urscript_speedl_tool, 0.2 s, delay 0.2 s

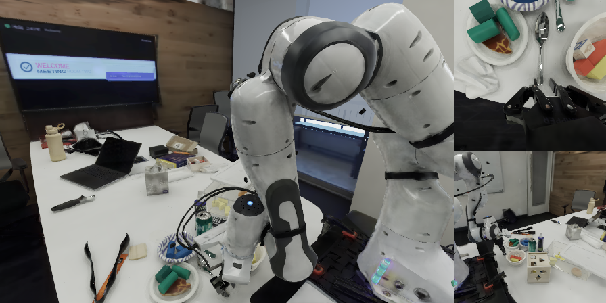R 15 612 494, -13 97 19, 78 -1 63, 38. Camera 640, 1 33 94, 100 -2 0

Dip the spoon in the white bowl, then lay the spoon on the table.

speedl(in_tool([-0.002, 0.000, 0.008, 0.01, 0.00, -0.01]), a=5)
rq_move(147)
